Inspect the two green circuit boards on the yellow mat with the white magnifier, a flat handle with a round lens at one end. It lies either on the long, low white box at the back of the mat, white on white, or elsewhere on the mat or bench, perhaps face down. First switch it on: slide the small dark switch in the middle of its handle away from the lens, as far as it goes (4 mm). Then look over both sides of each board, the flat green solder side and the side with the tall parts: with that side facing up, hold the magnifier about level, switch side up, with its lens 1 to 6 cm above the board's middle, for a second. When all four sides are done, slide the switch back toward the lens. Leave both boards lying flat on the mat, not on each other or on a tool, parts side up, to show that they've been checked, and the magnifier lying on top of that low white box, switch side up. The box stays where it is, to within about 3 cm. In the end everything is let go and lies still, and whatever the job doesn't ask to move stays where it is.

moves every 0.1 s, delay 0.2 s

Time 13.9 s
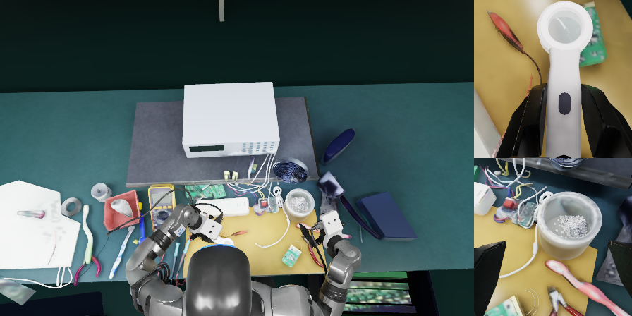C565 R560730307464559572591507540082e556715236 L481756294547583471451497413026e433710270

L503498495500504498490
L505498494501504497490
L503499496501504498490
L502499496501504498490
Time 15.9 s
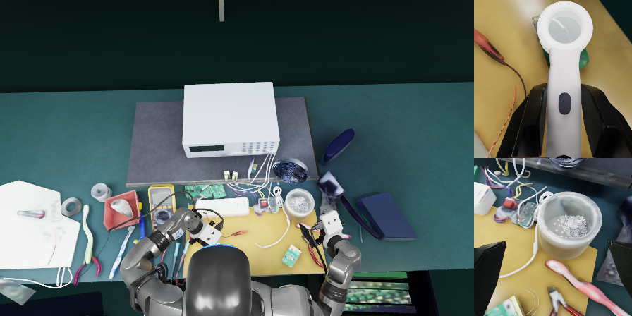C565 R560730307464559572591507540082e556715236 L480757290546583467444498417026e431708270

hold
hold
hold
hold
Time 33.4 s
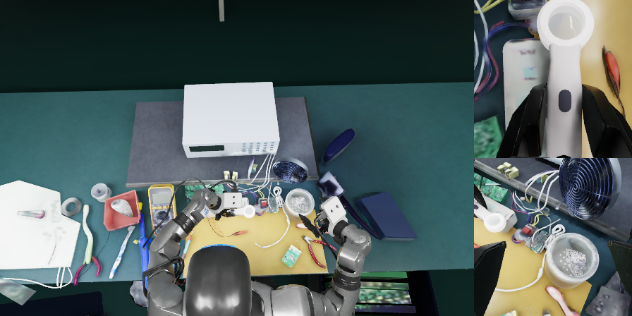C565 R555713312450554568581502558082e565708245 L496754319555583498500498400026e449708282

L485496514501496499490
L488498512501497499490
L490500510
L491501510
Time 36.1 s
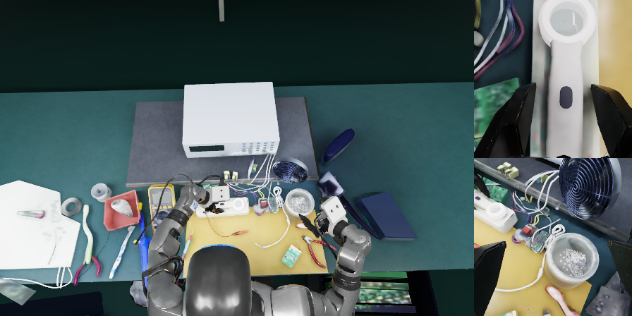C565 R555713312450554568581502558082e565708245 L488757324555583501505498400048e449706282

L502499499
hold
L499496500
L498491500
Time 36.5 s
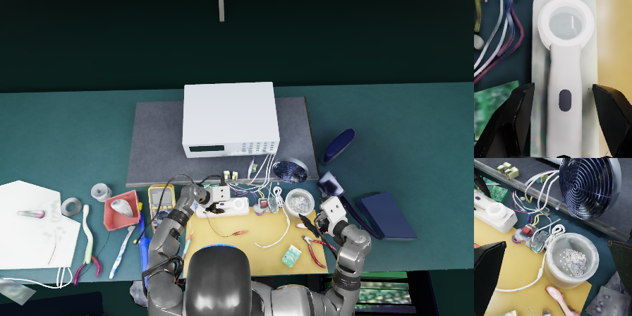C565 R555713312450554568581502558082e565708245 L489757324556583501505498400048e449706282

L496481498
L496472497
L498474485501504499519
L501480473500507498519
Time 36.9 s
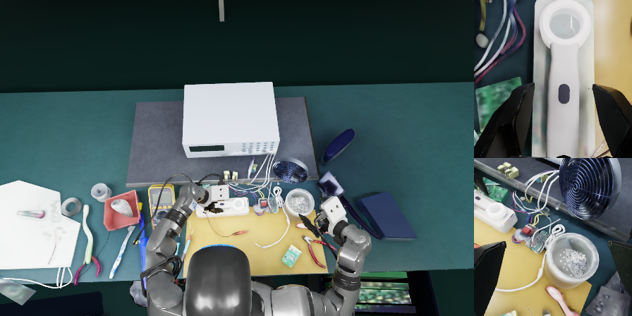C565 R555713312450554568581502558082e565708245 L487752324555584502505498400048e445706281

L504492462500509498512
L505499459500509498500
L505502460501509498500
L505503462501509499500
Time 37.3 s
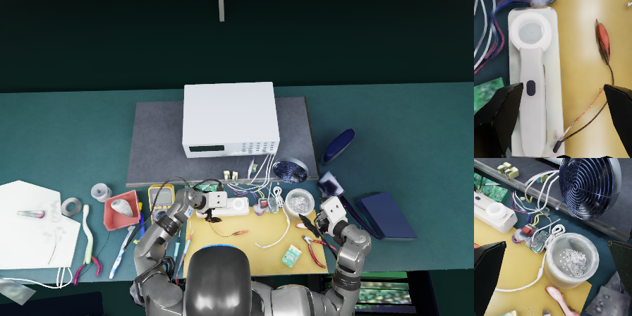C565 R555713312450554568581502558082e565708245 L487748312556583496496497400067e438706277

L505506461501508499500
L504508461501508500500
L503509465501506500500
L503507471501505500500
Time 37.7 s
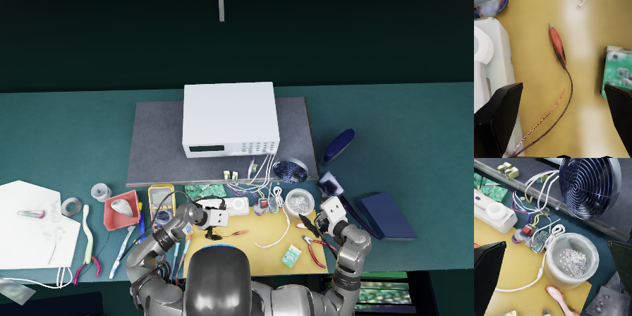C565 R555713312450554568581502558082e565708245 L489750298557582490486497401067e434709271

L501507477501504501500
L500506481501503501500
L500506485501502501500e499507489
L499506488e500506491
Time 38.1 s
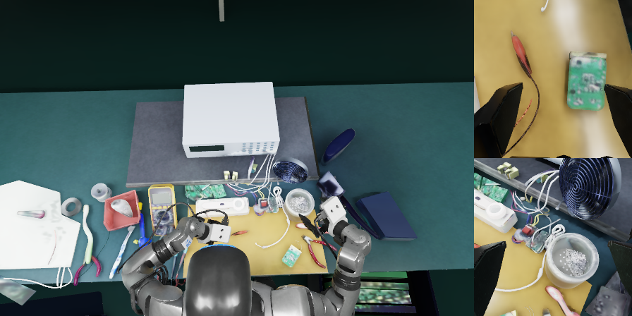C565 R555713312450554568581502558082e565708245 L490752289556582487480498402067e432711266

L499504492501501501500
L499503493
L499505492
L499505492499501501500
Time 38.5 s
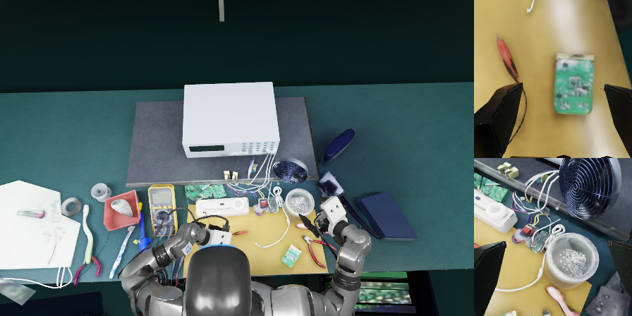C565 R555713312450554568581502558082e565708245 L490753286556582487478499402067e431712264

L499505492
L499505491
L498504493
L498503496
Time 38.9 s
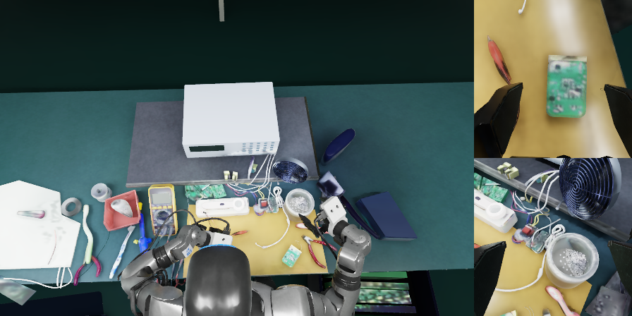C565 R555713312450554568581502558082e565708245 L491754284555582486477499403067e431712264

L498503498
L499503498
L499503497
L499503497
L499502498
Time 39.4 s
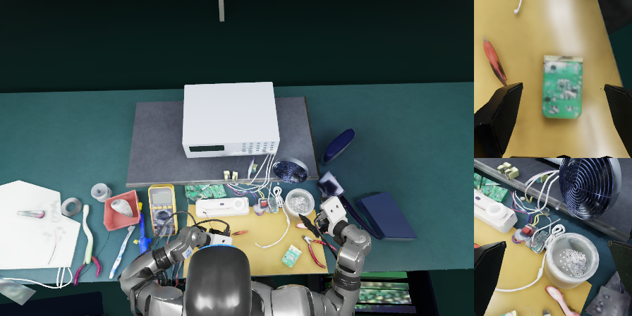C565 R555713312450554568581502558082e565708245 L490755283555582486477498403067e431713263

hold
hold
hold
L503506500500502500500
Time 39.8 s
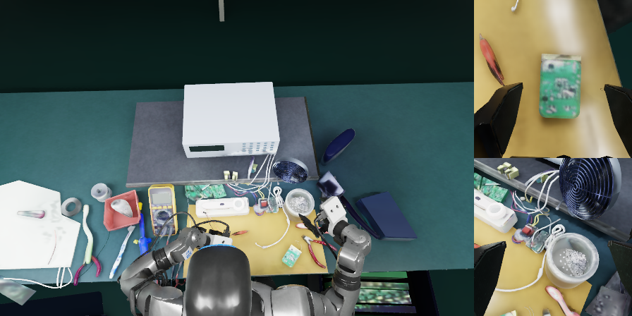C565 R555713312450554568581502558082e565708245 L490755283555582486477498403067e431713263

L506512500
L508517499500502501500
L508516500
L507514499500502501500
L506511500
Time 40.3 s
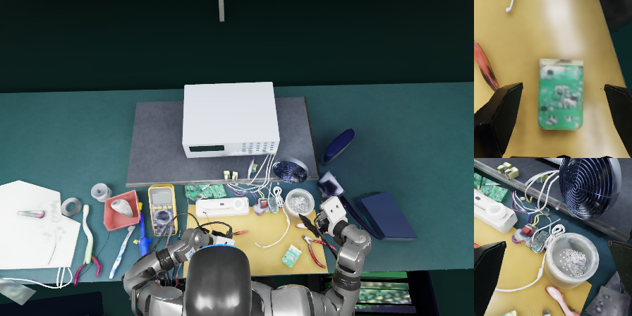C565 R555713312450554568581502558082e565708245 L493759282554582484475498403067e433715263

L505509500
L503505501
L503504501501500500489
L503505501501500500489
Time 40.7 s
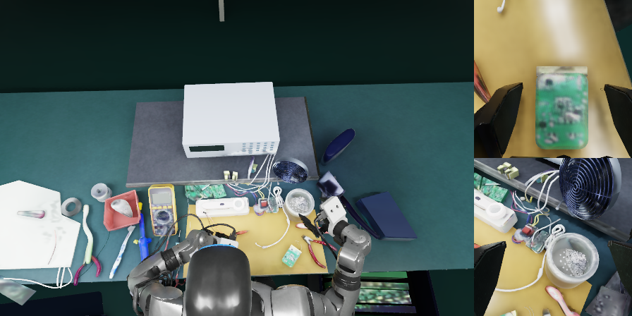C565 R555713312450554568581502558082e565708245 L495763282554583484474498403067e435716263

L504506500500500500494
L504506499
L504505499
L502504499500500500490
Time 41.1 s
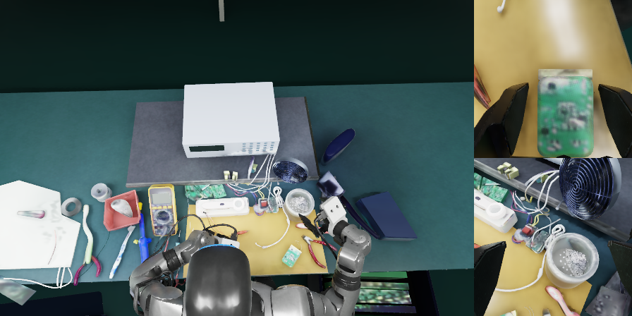C565 R555713312450554568581502558082e565708245 L496764282554583484474498403058e436717263

L500502500500500500490
L500501499500500500494
hold
hold
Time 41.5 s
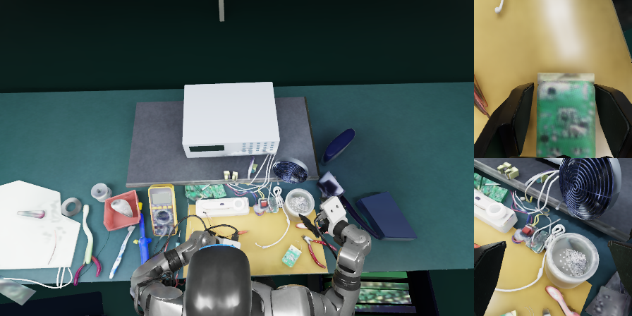C565 R555713312450554568581502558082e565708245 L496765282554583484474499403048e437717263

hold
L500500500500500500460
L500500500500500500460
L500500500500500500460
L500500500500500500460
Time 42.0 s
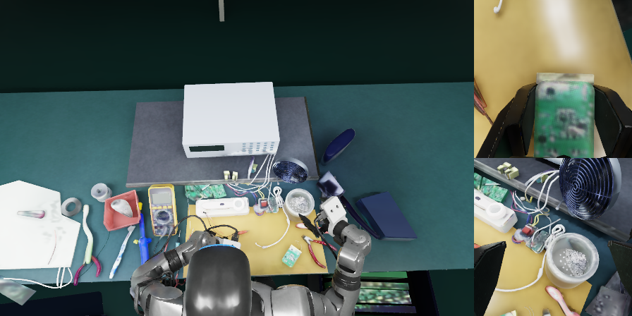C565 R555713312450554568581502558082e565708245 L496765282554583484474498403042e437717263

L500500500500500500460
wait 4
R496501499501498502500 L500495500
R492501499501496504500 L500489500
R483503498501492510489 L502477501499500497490
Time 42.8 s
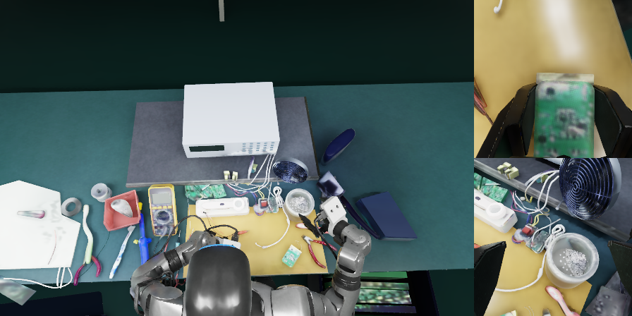C565 R555713312450554568581502559082e564708245 L496765282554583484474498403042e437717263

R475504496501489514489 L503468504499499494490
R469505494502486517482 L505466505496496488490
R467503493503485518488 L506466507495495483490
R466503493503484519487e493506497 L507468508494493479490
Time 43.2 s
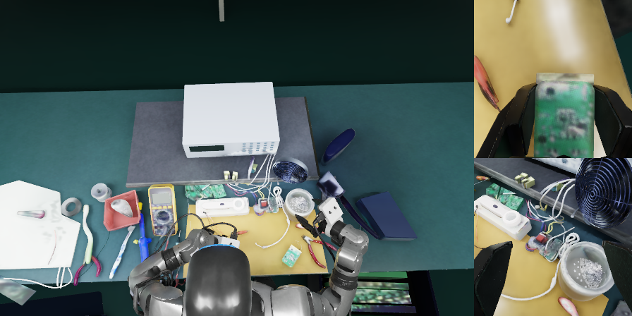C565 R548714311436544563574512567066e562710245 L496757283558580484476498403042e435716263

R465502492503484519492e494505497 L506468509494493478490
R465502491502484520500 L505469510493493477490
R464500491503485520500 L504469512493493477490
R464500490503485520500 L503470511493492477490
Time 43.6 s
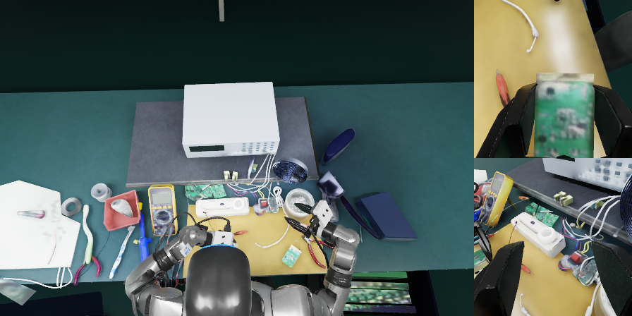C565 R537715309418526551557524579053e559713244 L498748285577562484484495401042e433716259

R464500488503485520500e491507499 L503469511494492477490
R464499487503485520500e492505499 L502469510494492477490
R464498487502485520500 L501469510494493477490
R463497487502485521500 L500470510494493477490
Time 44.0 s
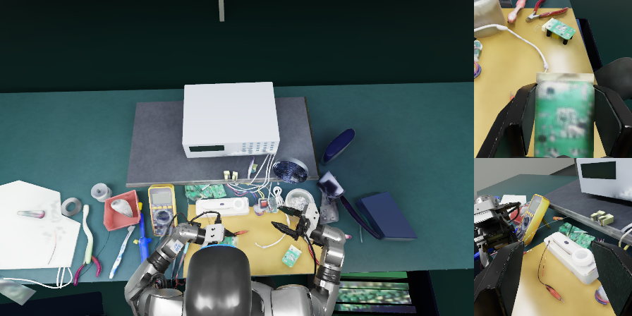C565 R526716305407504537536533587053e554717245 L499739288591539488492489401042e433718255

R464497486503485521500 L500470510494493476490
R465497485503485520500e488506503 L499470509494492476490
R467497484502486519500e491504503 L498470509495492476490
R473497487502489515500 L497471509495493477490
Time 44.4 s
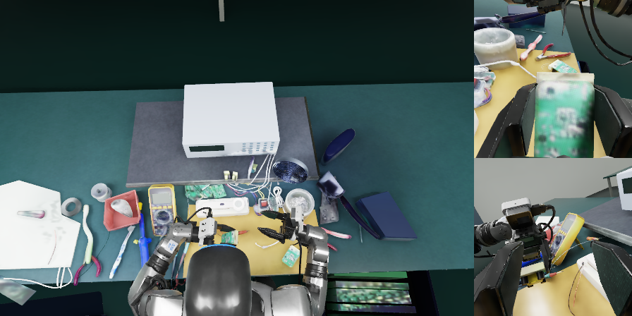C565 R514715302404481522514536592053e549719246 L500729291599513495497483402042e435720252

R479496490501492512500 L496471509495493477490
R488497494501495507500 L496473509494493477490e516510491
R493497496501497504500e506497501 L495473508494493477490e517510491
R495497497501498503500e510496501 L494475508494493478490
